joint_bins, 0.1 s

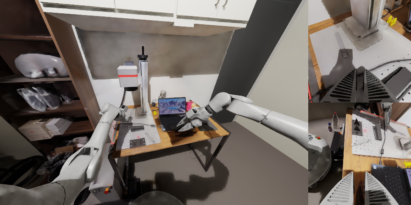R joints -12 -70 -42 -109 13 -10 66, 523 -162 162, 19 55 -82, 93 17 33, 27. L joints 22 12 3 -86 36 68 -56, 702 268 68, 57 -17 -80, -36 -93 -6, 17. Base. Camera 43 24 657, 87 1 -50, 1 -100 0

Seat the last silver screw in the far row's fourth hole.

128 128 128 128 128 128 128 58 128 110 121 128 146 133 133 38 128 128 128
